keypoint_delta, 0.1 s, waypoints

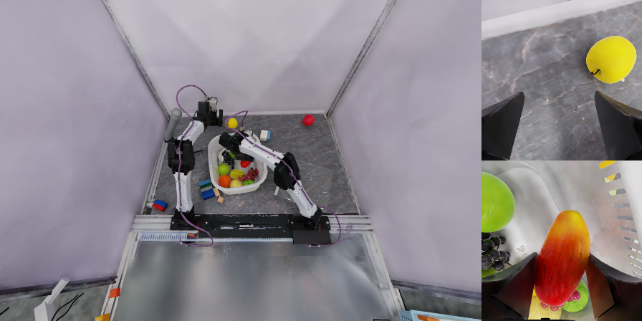R 11 846 492, 32 84 44, 94 -21 -28, 57. L -191 844 772, 20 60 77, 97 -1 -24, 84. Camera 957, -3 87 49, 100 3 0

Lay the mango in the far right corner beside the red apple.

R501451495519487501445509527 L500501500505500499496500501
